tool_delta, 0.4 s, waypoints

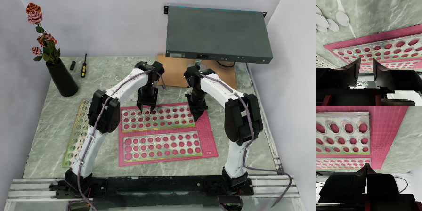R 187 880 471, 1 100 -3, 99 -1 12, 0. L -43 902 522, 0 100 0, 99 0 -12, 39. Camera 949, 1 85 52, 100 -1 0

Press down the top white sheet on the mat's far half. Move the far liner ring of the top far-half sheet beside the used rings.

R522444509501501502500 L496441485500499523505
